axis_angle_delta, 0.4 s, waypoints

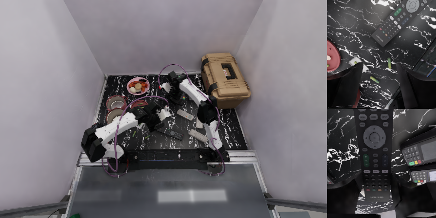R 384 -66 104, 10 16 -98, 89 -46 2, 50. L 186 96 129, 24 -37 -90, -93 -36 -9, 69. Camera -179 32 952, 50 0 -86, -1 -100 0

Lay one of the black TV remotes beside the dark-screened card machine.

right position: 4.5 1.3 -2.4; rotation: 0.05 -0.13 -0.99 24.6; gripper: 0.7
left position: -0.7 -5.4 -2.2; rotation: -0.15 0.13 -0.98 24.8; gripper: 6.8
